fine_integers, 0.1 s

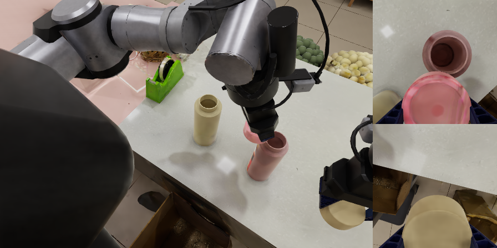R 376 -279 277, 4 2 -100, 41 -91 0, 61. L 453 -74 232, 30 -21 -93, -58 -82 0, 63. Camera 110 -165 716, 41 38 -83, 68 -74 0
37567,-27927,27731,-30652,-6497,-699,6101,45316,-7432,23187,28386,-9047,5466,6284

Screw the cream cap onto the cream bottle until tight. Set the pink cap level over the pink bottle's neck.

36943,-28793,28219,-30744,-6083,-705,2072,45170,-8359,23396,28385,-9033,5531,2245
